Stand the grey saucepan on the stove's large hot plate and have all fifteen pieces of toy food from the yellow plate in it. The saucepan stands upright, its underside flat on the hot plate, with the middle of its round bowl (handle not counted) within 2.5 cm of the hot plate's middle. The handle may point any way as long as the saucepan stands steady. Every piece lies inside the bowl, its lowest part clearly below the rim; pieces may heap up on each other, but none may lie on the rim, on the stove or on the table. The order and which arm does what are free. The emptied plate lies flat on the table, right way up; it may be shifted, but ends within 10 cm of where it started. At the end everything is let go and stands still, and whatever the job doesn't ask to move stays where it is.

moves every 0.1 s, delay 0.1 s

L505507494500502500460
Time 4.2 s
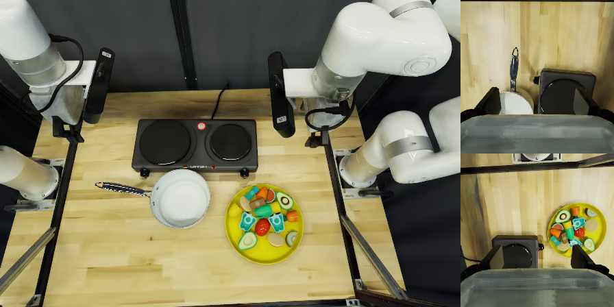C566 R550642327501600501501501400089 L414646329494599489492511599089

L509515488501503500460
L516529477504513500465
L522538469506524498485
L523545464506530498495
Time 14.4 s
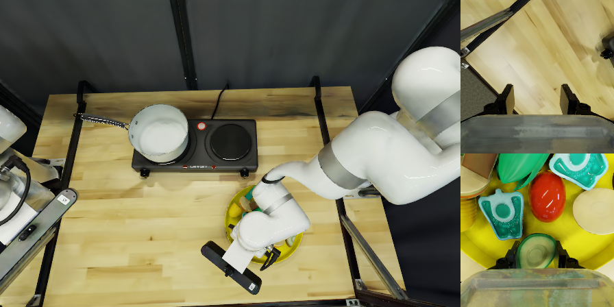C566 R518721270500600500581500441045 L405655277500600500556500583059

hold
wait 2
R500492500
R500483500
R498469499
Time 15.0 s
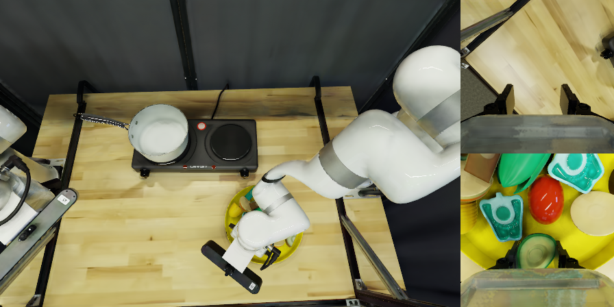C566 R519720270501600501581499441045 L405655277500600500556500583059

R498459498
R488459505
R479463513
R467468526498500502490
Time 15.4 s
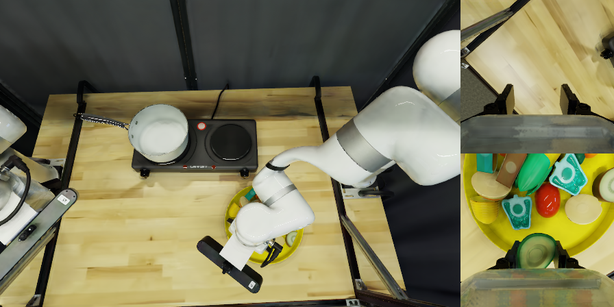C566 R516705273501600501581499441045 L405655277500600500556500583059

R458470534497500503490
R455474539496502504490
R453477540495501504490
R454479541496501503490
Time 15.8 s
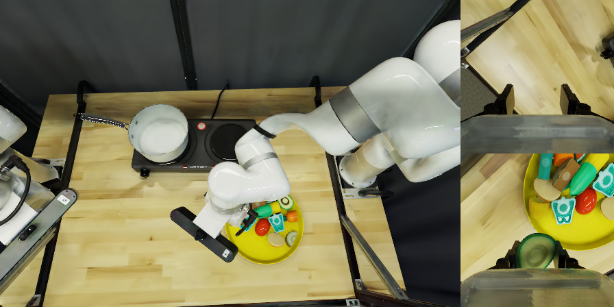C566 R499694288497600496581500442045 L405655277500600500556500583059

R454479540496501504490
R454479540495501504490
R454480541496501503490
R452482542496501503490
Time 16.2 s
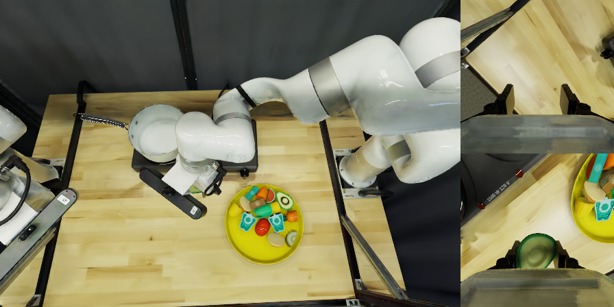C566 R480685306493599489581500442045 L405655277500600500556500583059

R452483542495501504490
R452486543496501504490
R451488542496501503490
R453496540496500503490
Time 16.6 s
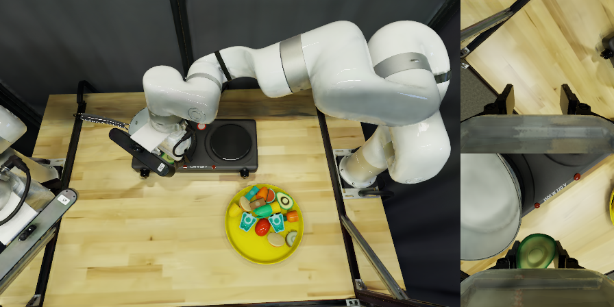C566 R460678324488598483581500441045 L405655277500600500556500583059

R455502539497500503490
R466516530
R474526522
R487539511
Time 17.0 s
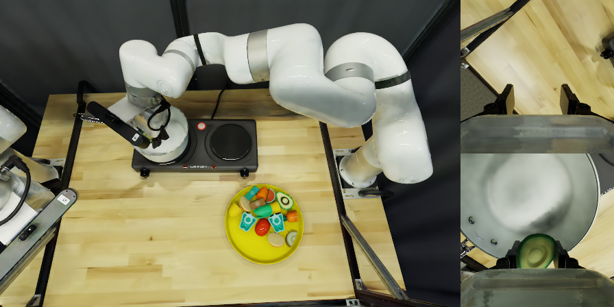C566 R444681338485597480581500441045 L405655277500600500556500583059

R495545504
R501538500
R502527499
R500517499
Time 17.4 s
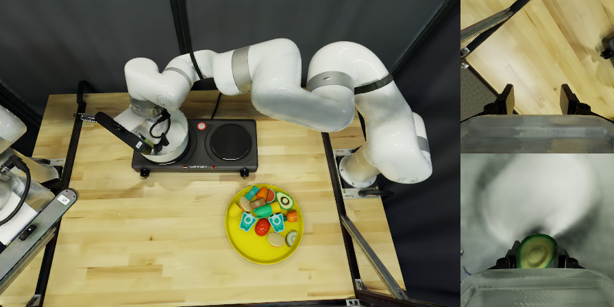C566 R441697340485597480581500441045 L405655277500600500556500583059

R500513499
R500506499499500500514
R500502499499500500511
R500499500500500501509
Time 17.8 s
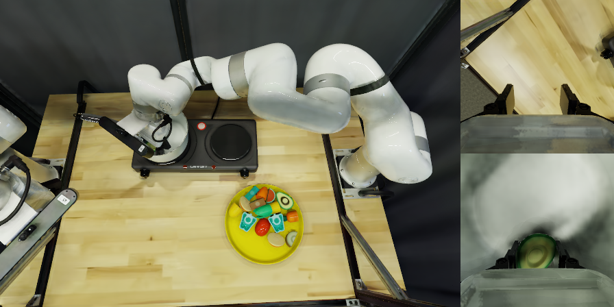C566 R441702340486597479581499441049 L405655277500600500556500583059

hold
hold
R499499499
hold
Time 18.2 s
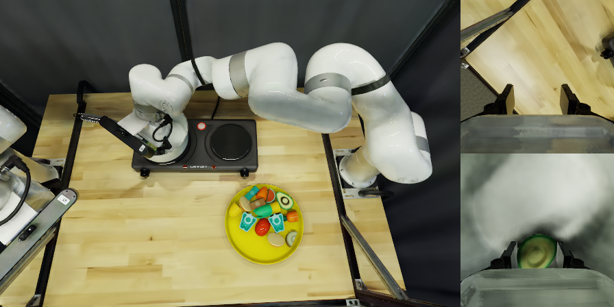C566 R441701340485597479581500441054 L405655277500600500556500583059

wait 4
R500490500
R500481500
R498463501
R498452501
